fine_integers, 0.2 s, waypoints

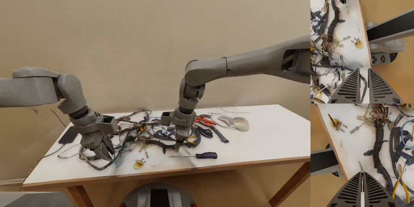R 193 -85 63, 2 7 -100, 96 -27 0, 4. L 122 214 113, 9 -21 -97, -99 5 -11, 23. Base. Camera -237 24 576, 87 -1 -50, -1 -100 0
19250,-8492,6283,-24692,-18722,-903,429,12241,21364,11319,20889,-22234,3303,2328,0,0,0

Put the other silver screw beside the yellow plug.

18069,876,5523,-24692,-18722,-903,0,12286,21304,11372,20942,-22193,3271,2534,0,0,0
